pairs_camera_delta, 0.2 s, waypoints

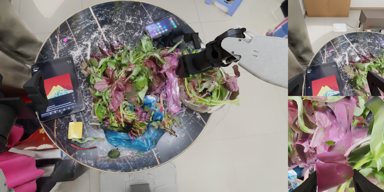R 147 -95 610, -37 16 91, 89 -22 40, 50. L -281 -42 367, -7 -79 61, 100 -4 7, 89. Camera 651, 7 -27 -96

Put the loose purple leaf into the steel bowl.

R: position x=+0 y=-4 z=-3 rotation rx=+0.5 ry=-0.1 rz=-0.3 grip=-1 | L: position x=+1 y=+1 z=+1 rotation rx=+0.2 ry=+0.1 rz=+0.2
